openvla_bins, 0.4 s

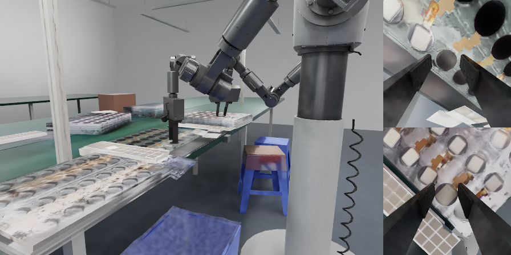R 175 -82 1457, -9 84 54, 97 -4 23, 39. L -78 46 1048, 0 98 19, -34 -18 92, 47. Camera 266, -1 -98 -18

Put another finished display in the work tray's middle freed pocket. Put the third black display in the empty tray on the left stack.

128 128 128 128 128 128 94 126 134 130 128 128 128 123
